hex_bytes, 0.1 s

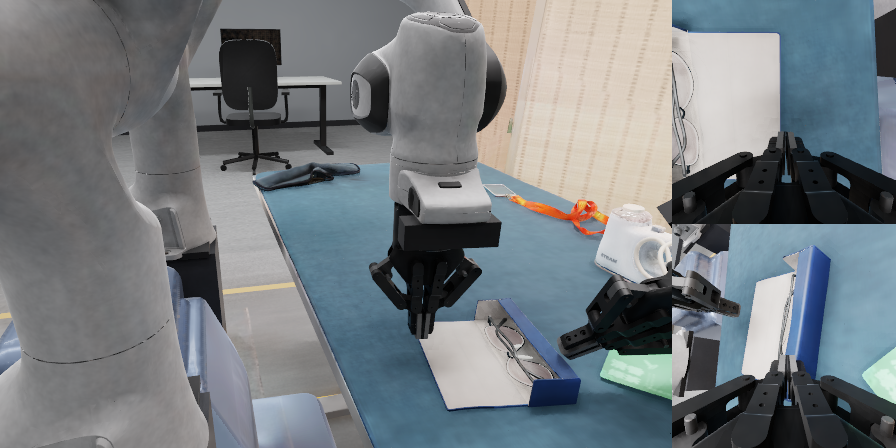R 259 296 408, -70 66 28, 72 67 20, 1. L 102 308 467, 1 100 0, -100 1 -9, 3. Camera 353, 0 37 93, 100 0 0

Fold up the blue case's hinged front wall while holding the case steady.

800800800800800800FFF7F88128247F67FF804FFF
